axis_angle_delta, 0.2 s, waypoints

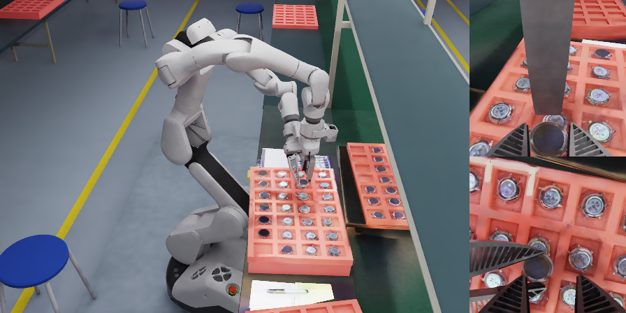R 377 -67 225, -3 4 -100, 64 -77 -5, 48. L 359 -46 170, 52 -61 -60, -76 -64 0, 40. Base. Head 0 55. Camera 868 -1489 1309, -41 72 -56, 87 50 0

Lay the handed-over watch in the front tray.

right position: 0.1 0.3 -0.6; rotation: 0.06 -0.98 0.20 0.3; gripper: 4.9
left gripper: 3.5
base: 0.0 0.0 0.0
